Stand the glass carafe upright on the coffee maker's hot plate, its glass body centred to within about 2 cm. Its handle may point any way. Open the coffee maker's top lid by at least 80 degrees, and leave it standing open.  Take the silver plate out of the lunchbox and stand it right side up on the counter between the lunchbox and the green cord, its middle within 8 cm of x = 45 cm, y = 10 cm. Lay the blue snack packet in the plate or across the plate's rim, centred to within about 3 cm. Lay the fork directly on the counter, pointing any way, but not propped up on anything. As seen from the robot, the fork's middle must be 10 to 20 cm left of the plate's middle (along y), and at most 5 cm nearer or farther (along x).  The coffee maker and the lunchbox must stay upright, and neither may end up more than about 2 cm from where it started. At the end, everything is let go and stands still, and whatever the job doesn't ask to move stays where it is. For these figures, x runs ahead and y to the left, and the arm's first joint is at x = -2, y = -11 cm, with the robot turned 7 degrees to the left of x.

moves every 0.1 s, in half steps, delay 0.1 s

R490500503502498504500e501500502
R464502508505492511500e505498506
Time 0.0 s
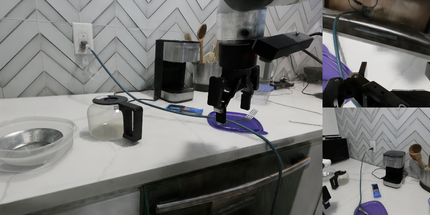C518 R543545360513599509422516440087e588447251

R424502517510484522500e513496514
R379502521516476534500e521494525
R347496523519470544500e526494536
R330488520522466551500e530492543
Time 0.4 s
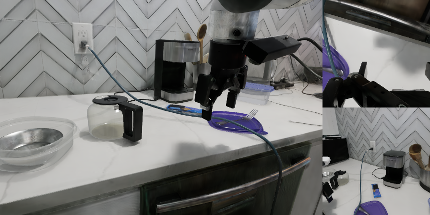C518 R532545362501599516425512435087e590447252

R329476518526466554500e530492548
R338466514528470553500e529492551
R354458510529474551500e526492550
R376456506529480546500e523494549
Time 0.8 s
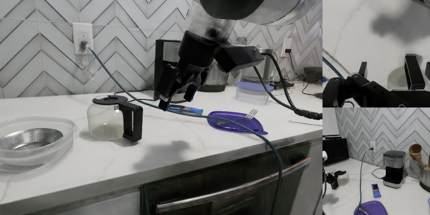C518 R506540365472592528434503425087e593446258

R402458505526484541500e517494545
R429464505522488532500e514496538
R455476504515492522500e509496527
R478486504508494512500e507498519
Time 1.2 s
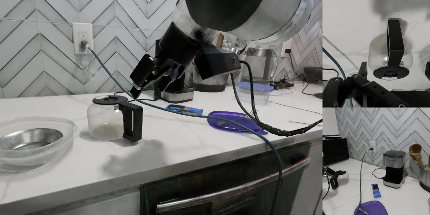C518 R491534366452580537439500421087e596445264

R491494504505496506500
R495496504
R497498504
R496498502
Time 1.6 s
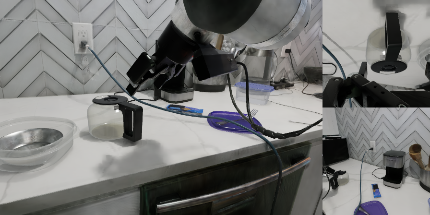C518 R490533366450577538440500420087e596445265

R496500502
hold
hold
hold
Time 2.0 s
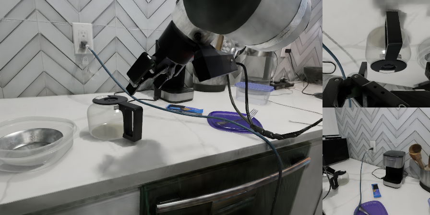C518 R489533366448577538440500420087e596445266

hold
hold
hold
R493512503500502500493
R487524506500502500493
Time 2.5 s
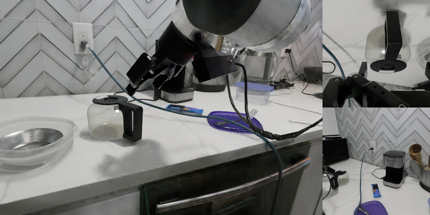C518 R489533366448576538441500420086e596445267

R477548511499504498480
R468566517497504499486
R463570524497504499475
R461570530499504498485
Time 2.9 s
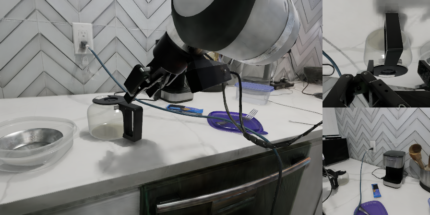C518 R487539367448576539440500420067e591443272

R464554531499502498484
R466538530499502498490
R469522528
R475514526
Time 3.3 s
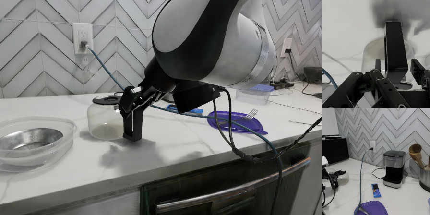C518 R483548370449577539439500421049e583440282

R480504518
R485500514
R487494511
R489492510
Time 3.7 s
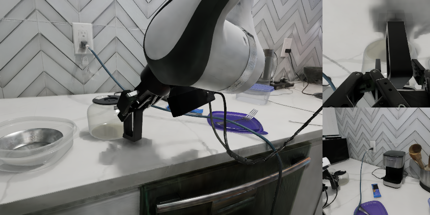C518 R482550371450577539438500421049e580440286

R491492509
R490492507
R492494506500500500460
R493498503500498500460
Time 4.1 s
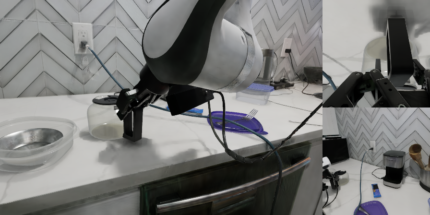C518 R481549372449576540438500421048e579440286

R496500502499498498460
R499502498499500498462
R501502497499500498470
R501502497499500498472
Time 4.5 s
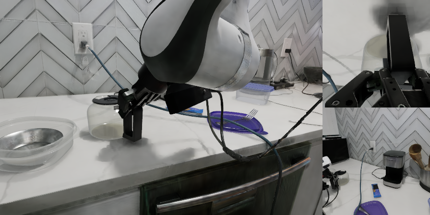C518 R480549373449576540439500421029e579440287

R501502497499500498472
R504502498499500498472
hold
hold
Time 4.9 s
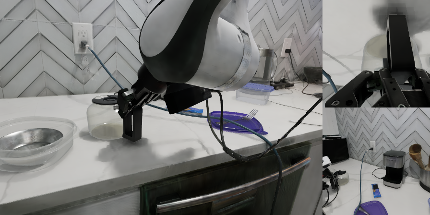C518 R480549373449576540439501421029e578440287

hold
hold
R504486498
R504470498
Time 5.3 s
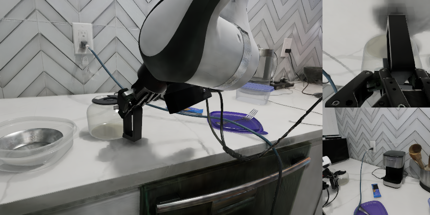C518 R480549373450577540439501421029e578440286

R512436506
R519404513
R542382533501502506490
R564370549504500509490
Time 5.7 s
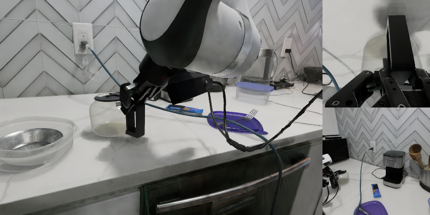C518 R482545374452579538439501421029e581440281

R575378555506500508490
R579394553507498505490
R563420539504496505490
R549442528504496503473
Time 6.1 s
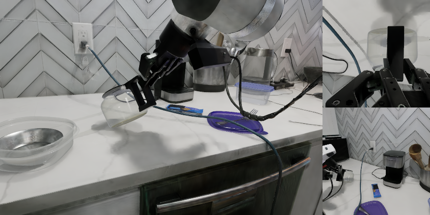C518 R492530382451578539437499422023e590442273

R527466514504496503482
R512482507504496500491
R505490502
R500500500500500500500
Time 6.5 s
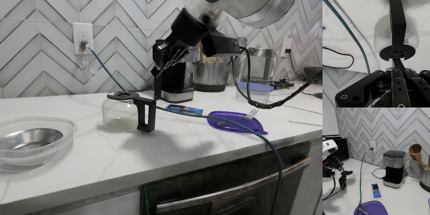C518 R497525385450577539438499422000e594443271

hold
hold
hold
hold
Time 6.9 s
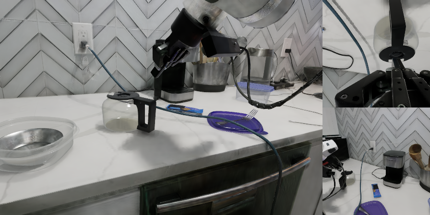C518 R497525384450578539438499422000e594443271

R503506496503496501522
R505516491503492501522
R506524484503488501540
R505526478504486503540
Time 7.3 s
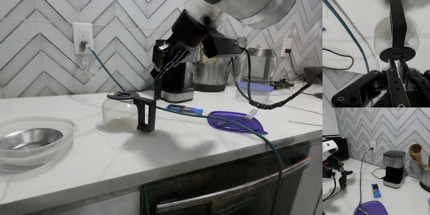C518 R497526384450578538439499421015e595443272

R505524478504486503539
R505518478506488504531
R504512480507490505523
R503508479507490505531
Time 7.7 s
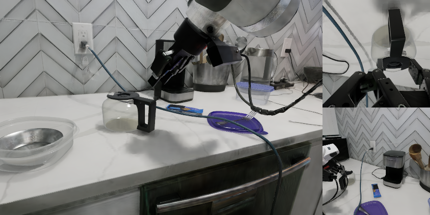C518 R498531383449579535443499418048e596444274

R503508479507490505522
R501508479507490505514
R501504484505492506506
R498500487505494506500
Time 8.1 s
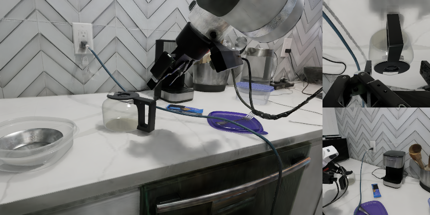C518 R499533381448579534445500416075e598444274

R497496490505496506500
R497494490505496506500
R497496490505496506500
R497496490505496506500
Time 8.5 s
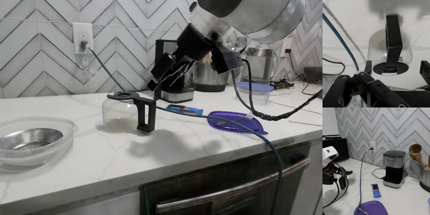C518 R499533381447578533446500416075e599444274

R498496492504498505500
R499496494
R500496496
hold
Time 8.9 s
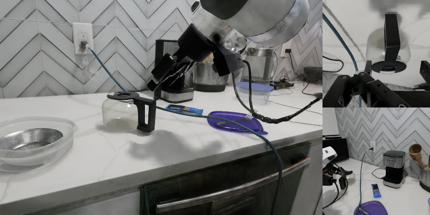C518 R499533380445576534447500415075e601445274

hold
hold
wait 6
R491514509
R484526512
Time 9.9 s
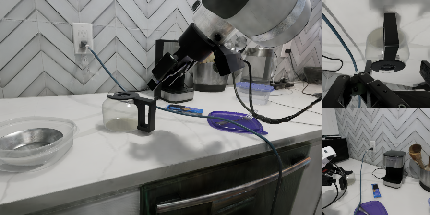C518 R499532379445576534447500415075e601445274

R468548522499500498494
R459566531499498498494
R456574537499498498481
R455572544500500496487
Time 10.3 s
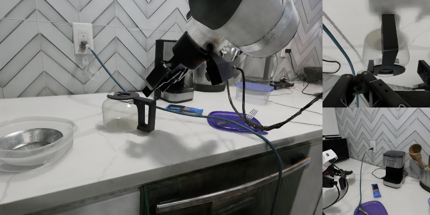C518 R495538380444576534447499415068e598444281

R461556543500500496483
R468540540502500495493
R475526536503500496495
R482518531
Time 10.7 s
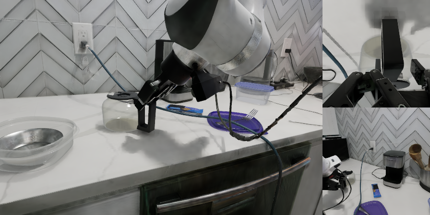C518 R490547383445576533448499415050e591443293

R488510526
R493504521
R495500518
R497498517
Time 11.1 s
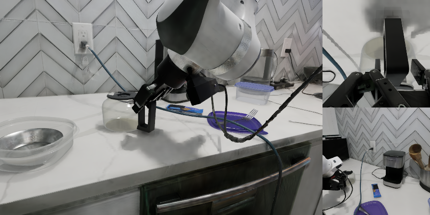C518 R488549385445577534448500415050e588442296

R498496514
R498498514
R499498512500500500460
R497500508500500500460
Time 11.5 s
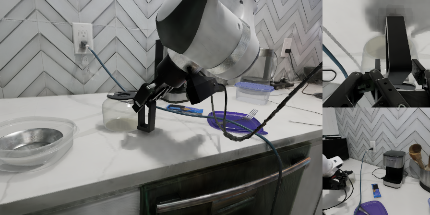C518 R488549386445576534448500415049e588443297

R499500503500500500460
R498500501499500498461
R499500498499500498470
R501500497498500501471
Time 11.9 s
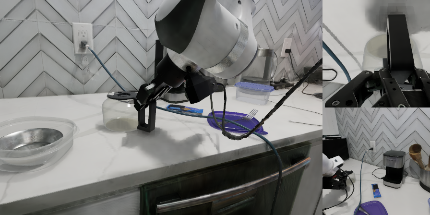C518 R488549387445576534448501415029e587443297

R501502497498500501471
R501502497498500501471
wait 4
R501484497
R501468497
R511436504
R519404513
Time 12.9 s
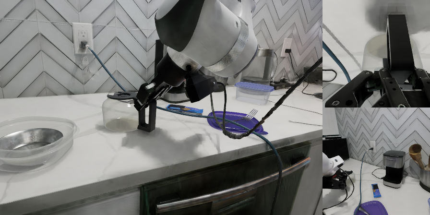C518 R488548386446577533448500415029e588442295

R546384531
R571376546
R586386550
R587398547
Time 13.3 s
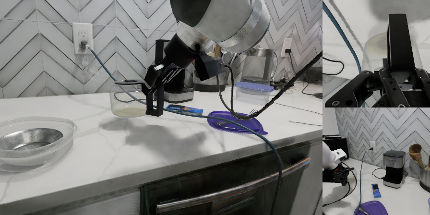C518 R494537391446578533448500415029e592442287

R567420532
R549438523
R528458511
R514472506
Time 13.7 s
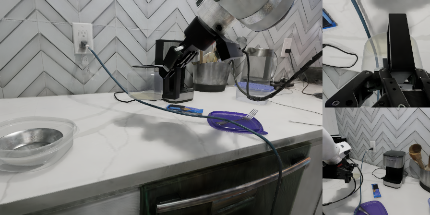C518 R504527397445577533447498415029e598444282

R508478503
R506480504
R506480504
R507480505
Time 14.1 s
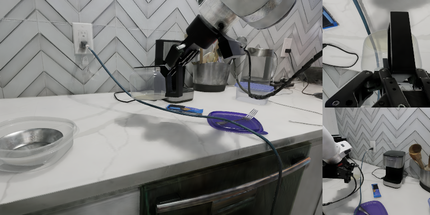C518 R505526397445577533447498415029e599444281

R506480504
R505484502
R504490498
R501496497
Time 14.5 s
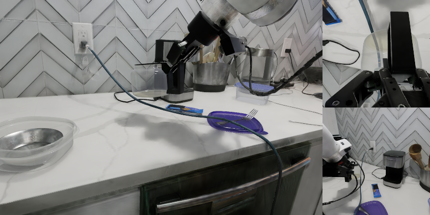C518 R506524397445576534448500415029e600444281

hold
R496504497
R496504497
R497504499
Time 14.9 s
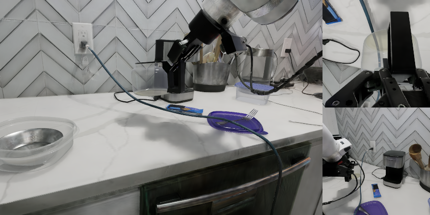C518 R506523397445576534448500415029e600445280

R497504499
R500506500
R500506500
R501506502
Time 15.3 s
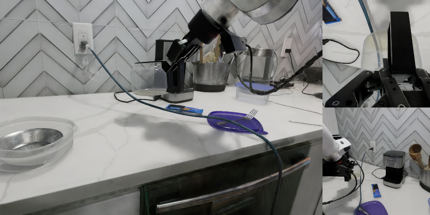C518 R505523397445576534448500415029e600445280

R501506502
R501504502
hold
hold
hold
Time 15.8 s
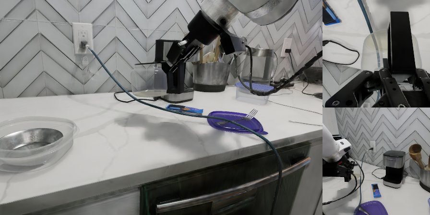C518 R506524397445577534448500415029e600444280

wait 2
R504498503e496498497
R513498509500502500490e489496492
R528500517500504500490e481494485
R545500525501506502490e470490479
R558502532502506504490e459488475
R569504538500506504490e448486476
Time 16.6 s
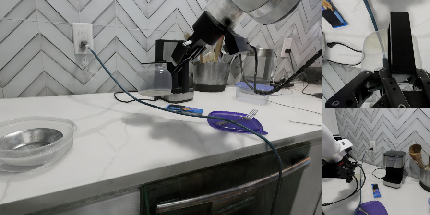C518 R510524400446576536444500417029e597444278

R575504540501506506490e441486479
R577504545504506509490e435486485
R573500549505508511490e432486493
R569498551509508514490e430488503
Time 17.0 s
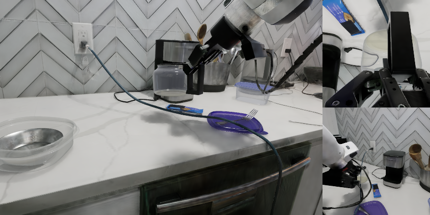C518 R523525405446574540439498421029e590442274

R563496552511508513490e432488511
R556496553513506514490e437490517
R549494552513506514490e447492523
R541492549513504514490e457494525
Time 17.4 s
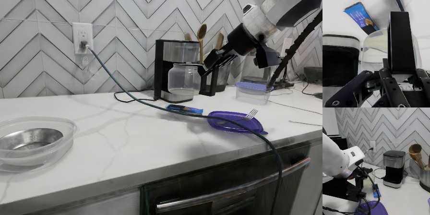C518 R535527411445569547434498425029e581441273

R532488543512504512490e467496525
R516486534511502510490e476496520
R503484525508498507490e487498515
R493482519507496505490
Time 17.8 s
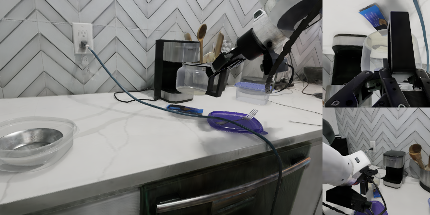C518 R541528415444565552431498428029e576440275

R490482516507496505490
R491482513505496506490
R493482512504496505490
R493484512504496505490
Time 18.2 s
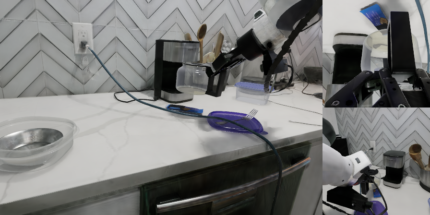C518 R541527415444564553431499428029e576440275

R494486512504498505490
R497492508
R500498504
hold
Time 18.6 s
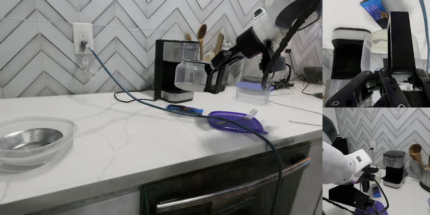C518 R540525417442562553432499427029e576440276

hold
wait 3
R503502516500502500490
R507508532499506498490
R513516560499510498490
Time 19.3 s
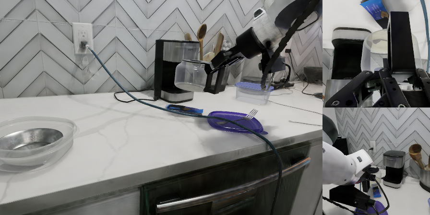C518 R540526417442562553431499427029e575440277

R519524582498514496490
R521526585498514496490
R519530595499514494490
R515530601499516494490
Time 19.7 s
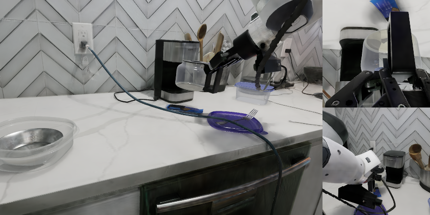C518 R541527426444562555428497430029e573440285

R514528607499516494490
R499526609499514494490
R486522609500514496490
R474520608500512496490
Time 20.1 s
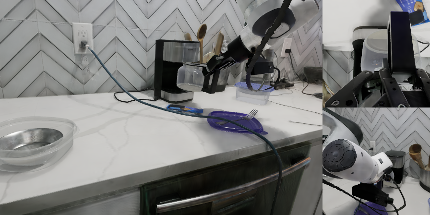C518 R543531439448563558425498434029e570441298

R456514603498512496490
R447510597498510496490
R445508589499508498490
R458506569498508496490
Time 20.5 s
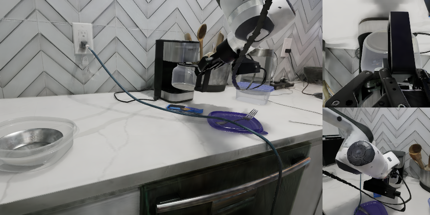C518 R537533452449563559423498436029e566445310

R467504560498508496490
R475504550500508496490
R477500544500506496490
R478500537500506496490
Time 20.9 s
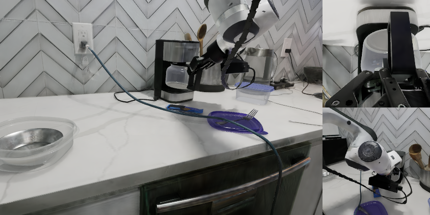C518 R532534460449563559423498436029e563448317

R482500531498506496490
R485500525498506496490
R489506519498506496490
R492512515500506496490
